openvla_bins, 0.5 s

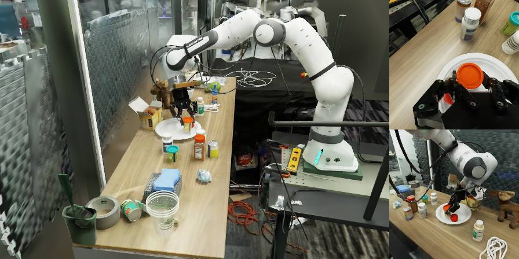R -32 -32 1550, 26 96 -9, -88 20 -44, 50. Camera 769, 0 -88 -48

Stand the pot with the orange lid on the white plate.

127 128 128 127 129 127 30
